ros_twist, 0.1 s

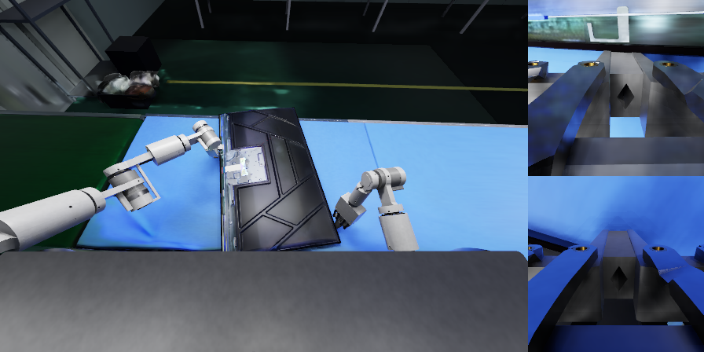R 339 -340 23, -11 -5 -99, -87 -48 13, 0. L 741 267 21, 35 7 -94, -93 -12 -35, 0. Base. Camera 108 -1 841, 51 0 -86, 0 -100 0

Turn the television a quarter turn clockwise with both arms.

right_twist: {linear: {x: -0.026, y: 0.026, z: -0.001}, angular: {x: -0.03, y: 0.03, z: -0.08}}
right_gripper: {position: 0.000}
left_twist: {linear: {x: 0.026, y: 0.003, z: -0.002}, angular: {x: 0.02, y: -0.01, z: -0.06}}
left_gripper: {position: 0.000}
cmd_vel: {linear: {x: 0.000, y: 0.000}, angular: {z: 0.00}}
